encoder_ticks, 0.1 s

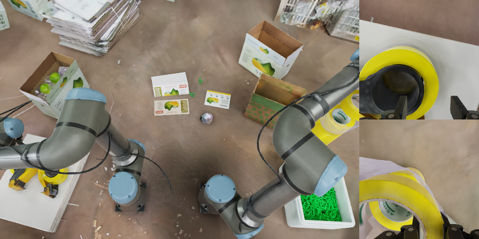R joints -143 -115 -57 -100 91 -6, 288 -810 354, 1 0 -100, -74 -67 -1, 26. L joints -5 -100 -105 -66 91 -5, 176 710 162, 0 0 -100, 100 -1 0, 54. Camera -231 -43 1269, 46 1 -89, 1 -100 -1
416,742,1402,913,3082,1984,26,1989,909,848,1298,3080,1997,54

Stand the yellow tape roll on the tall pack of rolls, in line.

418,742,1309,1005,3082,1986,0,1989,909,848,1298,3080,1997,54
